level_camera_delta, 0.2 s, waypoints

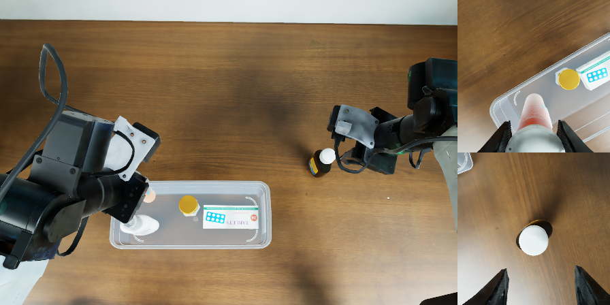R 232 627 202, -35 93 12, 31 -1 95, 46. L -156 557 123, 18 93 33, 87 0 -49, 33. Camera 790, 0 96 29, 100 0 0

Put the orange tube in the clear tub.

R498505497498500500501 L503493496503501498489
